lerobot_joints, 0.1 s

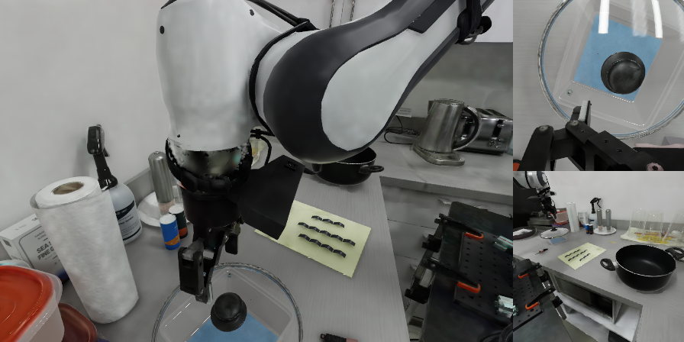R joints 24 33 25 -100 -17 129 35, 459 482 186, -2 1 -100, -36 93 2, 88. Camera 259 645 495, 56 -69 -47, -77 -63 1
{"j1.pos": 23.7, "j2.pos": 33.3, "j3.pos": 25.3, "j4.pos": -99.7, "j5.pos": -16.9, "j6.pos": 128.6, "j7.pos": 35.4, "grip.pos": 100}

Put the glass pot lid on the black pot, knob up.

{"j1.pos": 24.9, "j2.pos": 33.9, "j3.pos": 24.4, "j4.pos": -98.4, "j5.pos": -18.2, "j6.pos": 127.8, "j7.pos": 36.8, "grip.pos": 100}
